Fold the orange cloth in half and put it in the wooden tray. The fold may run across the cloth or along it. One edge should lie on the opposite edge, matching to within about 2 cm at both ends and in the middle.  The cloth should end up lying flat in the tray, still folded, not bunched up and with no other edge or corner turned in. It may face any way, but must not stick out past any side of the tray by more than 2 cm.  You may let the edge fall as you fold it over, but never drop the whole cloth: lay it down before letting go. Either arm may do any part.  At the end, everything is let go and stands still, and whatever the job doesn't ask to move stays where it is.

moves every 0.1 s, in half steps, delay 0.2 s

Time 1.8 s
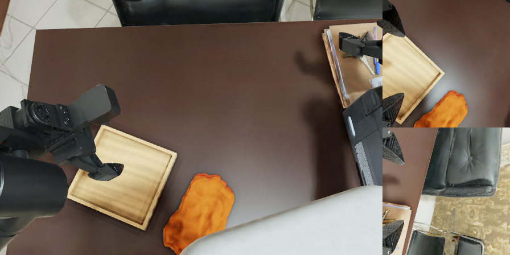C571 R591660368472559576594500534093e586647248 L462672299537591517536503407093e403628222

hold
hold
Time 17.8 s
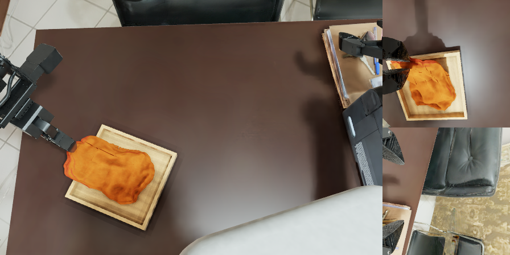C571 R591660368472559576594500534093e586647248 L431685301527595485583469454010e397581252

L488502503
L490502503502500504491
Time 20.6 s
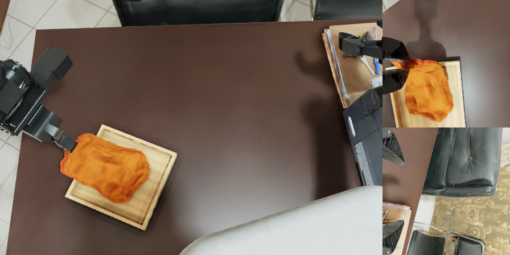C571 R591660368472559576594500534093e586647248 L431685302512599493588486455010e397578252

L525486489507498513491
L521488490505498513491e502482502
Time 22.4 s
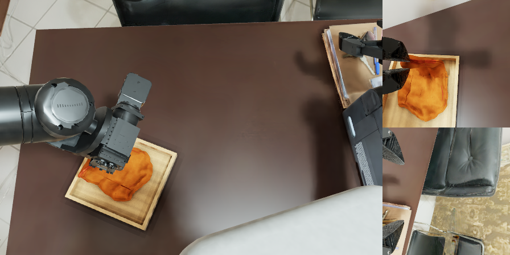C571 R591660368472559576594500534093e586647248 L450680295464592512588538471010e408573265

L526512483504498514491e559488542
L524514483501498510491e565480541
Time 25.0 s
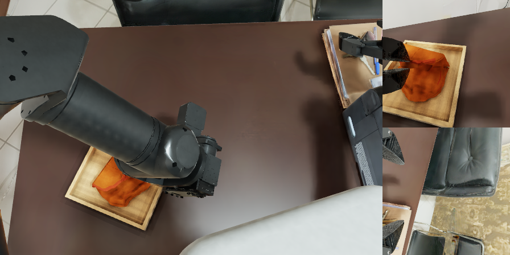C571 R591660368472559576594500534093e586647248 L464688288439578514577562483009e446572285

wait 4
L500500500500500500529
L500500500500500500529
L500500500500500500523
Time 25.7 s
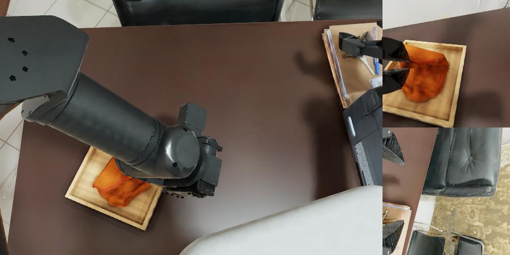C571 R591660368472559576594500534093e586647248 L464688288439578514577562483013e446572285

L500500500500500500509
hold
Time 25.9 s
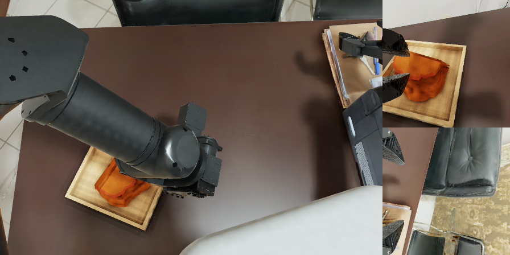C571 R591660368472559576594500534093e586647248 L464688288439578514577562483035e446572285

hold
hold
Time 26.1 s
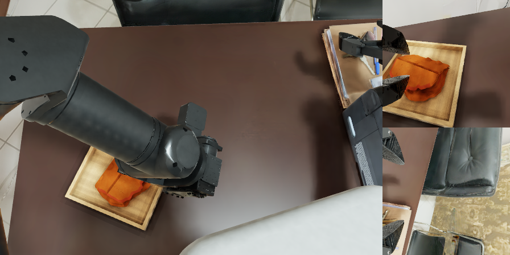C571 R591660368472559576594500534093e586647248 L464688288439578514577562483036e446572285

hold
L506494497
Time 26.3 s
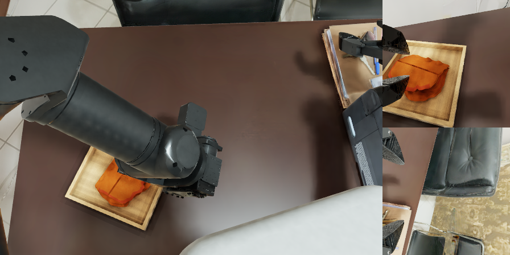C571 R591660368472559576594500534093e586647248 L464688288439578514577562483037e446572285

L511486495
L513478493500502496500
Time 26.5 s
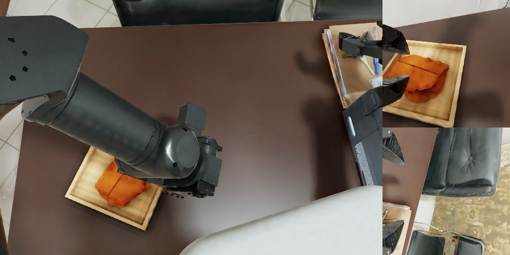C571 R591660368472559576594500534093e586647248 L464688288439578514576562483037e447572285

L511474493499502494500
L507472491499500494500
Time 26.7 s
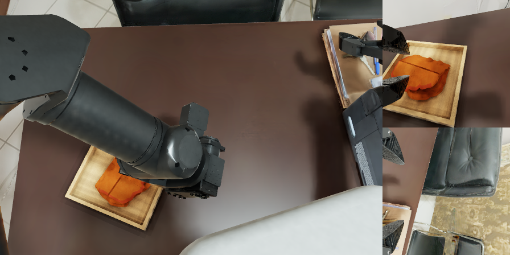C571 R591660368472559576594500534093e586647248 L465686287440579514577562483037e447572285

L509474489497502492500
L505482493
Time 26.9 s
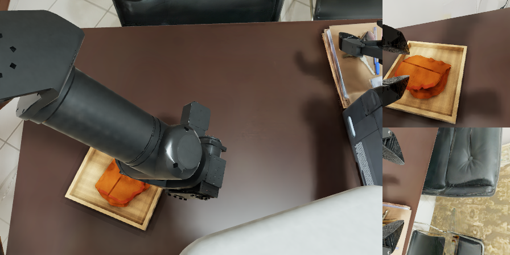C571 R591660368472559576594500534093e586647248 L466684286441580514578560482037e445570284

L502482496499502494500
L499476490499502490500
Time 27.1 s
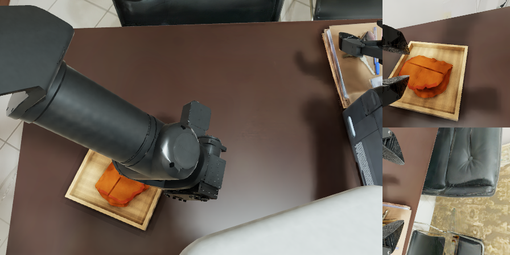C571 R591660368472559576594500534093e586647248 L467681285443581513579558481037e443567284

L497472490497502488500
L497472492497502488500
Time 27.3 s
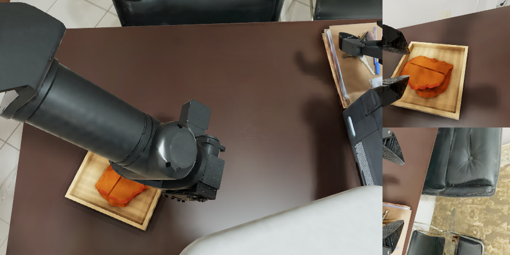C571 R591660368472559576594500534093e586647248 L467680284445582513580557480037e441566283

L497472492499502488500
L497472490499502488500e471458477
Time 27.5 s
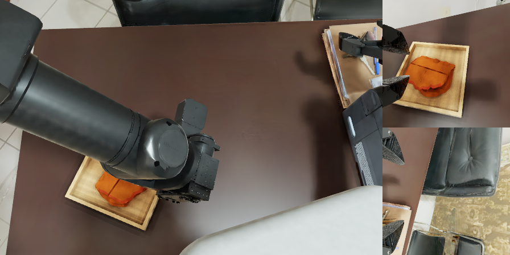C571 R591660368472559576594500534093e586647248 L467677283448585512582553479037e438563281

L495474490496502486500e469456473
L489472491497502488500
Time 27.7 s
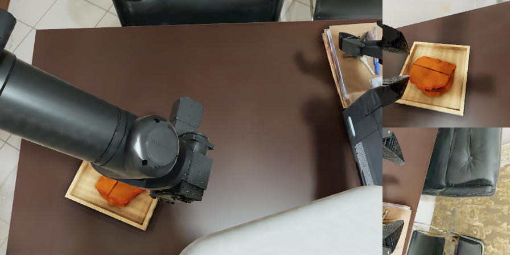C571 R591660368472559576594500534093e586647248 L467674282453588512585548478037e433559278

L487472491499502488500
L493484493499502492500
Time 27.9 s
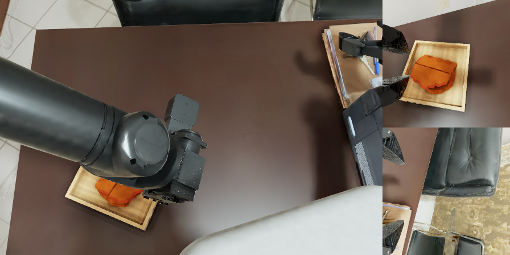C571 R591660368472559576594500534093e586647248 L466671281457590511586544476037e430555275

L495488494499500494500
L495486492497502492500
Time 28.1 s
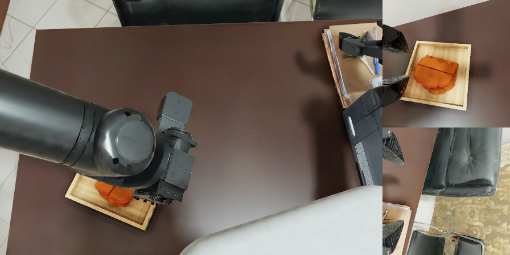C571 R591660368472559576594500534093e586647248 L465669281460591511588541476037e426554273

L496490496
L498496500
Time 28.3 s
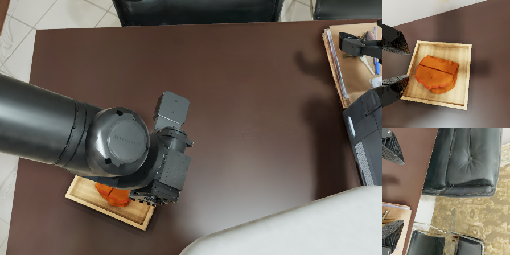C571 R591660368472559576594500534093e586647248 L465668280462592510588539474037e424553272

hold
hold
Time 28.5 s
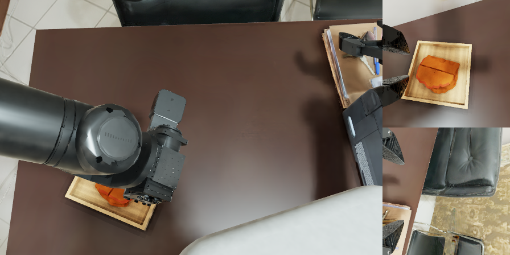C571 R591660368472559576594500534093e586647248 L465667280463592510589538474037e423552271

hold
hold
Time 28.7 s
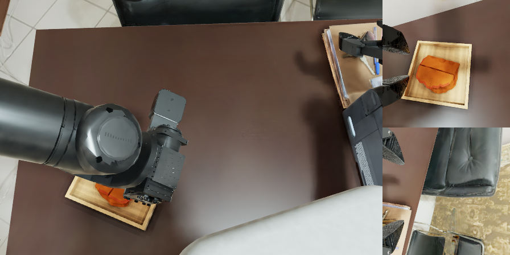C571 R591660368472559576594500534093e586647248 L465667280463592510589538474037e423552271

hold
hold
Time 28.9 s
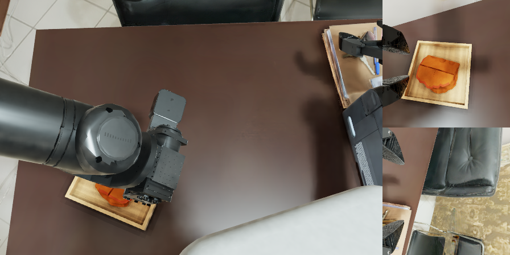C571 R591660368472559576594500534093e586647248 L465667280463592510589538474037e423552270

hold
hold
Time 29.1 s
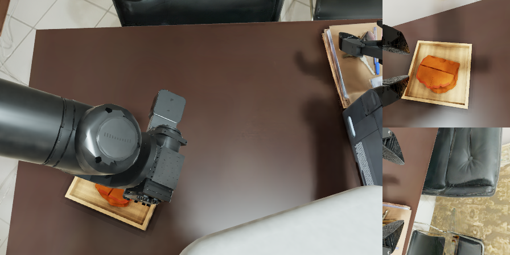C571 R591660368472559576594500534093e586647248 L465667280463592510589538474037e423552270

hold
hold
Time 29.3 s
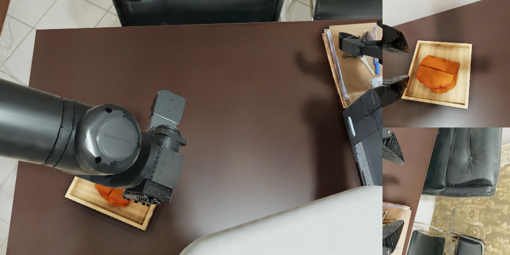C571 R591660368472559576594500534093e586647248 L465667280463592510589538474037e423552270

hold
hold
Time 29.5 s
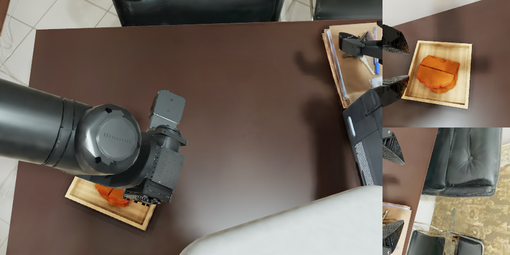C571 R591660368472559576594500534093e586647248 L465667280463592510589538474037e423552270

done
